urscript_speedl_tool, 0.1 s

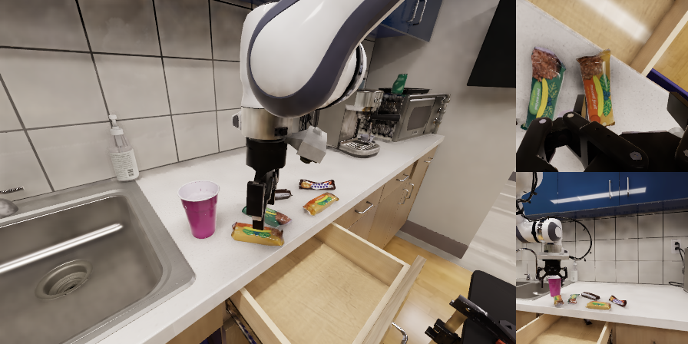R 19 263 350, 1 100 -4, -28 -3 -96, 87. Camera 541, 1 42 91, 100 -2 0

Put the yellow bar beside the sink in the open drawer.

speedl(in_tool([-0.013, -0.016, 0.020, 0.03, -0.03, -0.07]), a=5)
rq_move(0)
